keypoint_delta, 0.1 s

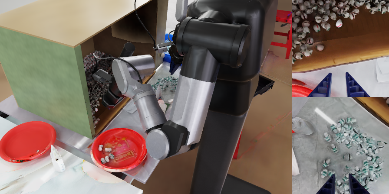R 123 654 1030, -29 95 -6, -19 0 98, 20. L -138 646 766, -38 84 38, 59 -10 80, 21. Camera 747, 0 62 79, 100 0 0

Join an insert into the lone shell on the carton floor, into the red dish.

R496511500502500498499500488 L494506511495500496502500502
